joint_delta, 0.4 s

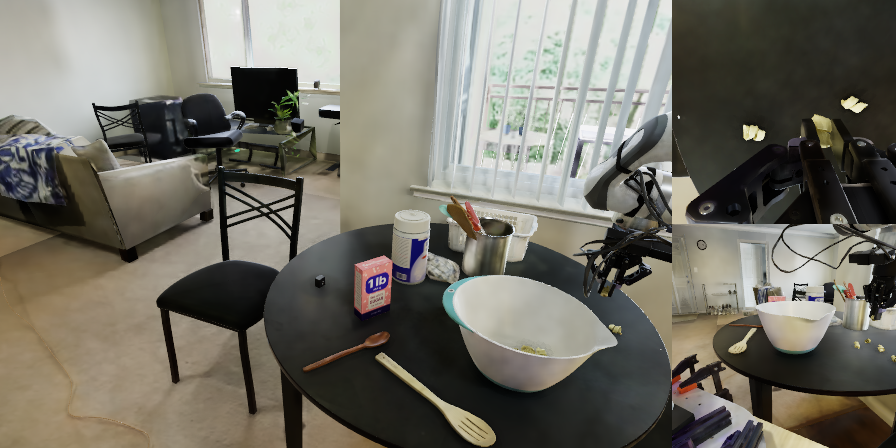R joints -26 26 -8 -111 14 137 4, 523 -336 147, 4 7 -100, 72 69 8, 16. Camera -93 513 701, 87 -25 -42, -28 -96 0

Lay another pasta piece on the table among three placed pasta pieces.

R488586510549516507486501
